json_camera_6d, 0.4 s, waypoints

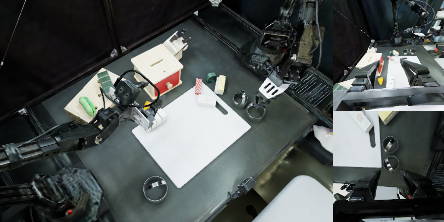R 340 -36 875, -16 46 87, 76 -50 41, 60. L -37 -58 731, 67 -54 52, 72 64 -27, 60. Camera 833, 0 -51 -86
{"right": {"position": [0.340, -0.036, 0.875], "rotation": [-0.628, -0.729, 0.272, 0.761, -0.503, 0.409], "gripper": 0.060}, "left": {"position": [-0.037, -0.058, 0.731], "rotation": [0.184, -0.554, -0.812, 0.723, 0.636, -0.271], "gripper": 0.060}}

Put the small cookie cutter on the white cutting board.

{"right": {"position": [0.322, -0.058, 0.857], "rotation": [-0.453, -0.803, 0.388, 0.886, -0.358, 0.295], "gripper": 0.032}, "left": {"position": [-0.037, -0.058, 0.731], "rotation": [0.184, -0.554, -0.812, 0.723, 0.636, -0.271], "gripper": 0.060}}
